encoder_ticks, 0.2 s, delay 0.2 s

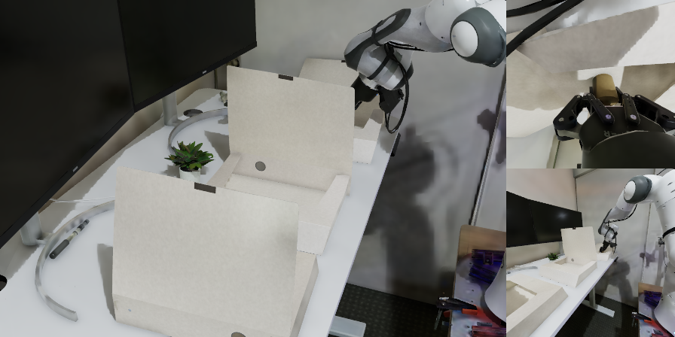R joints -21 20 -22 -115 51 150 -72, 527 -444 34, 49 -7 -87, 14 99 0, 53. Camera 242 1088 745, 30 -81 -50, -94 -35 1
1806,2270,1796,743,2624,3753,1224,53

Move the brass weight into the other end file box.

1804,2283,1810,760,2640,3756,1223,34
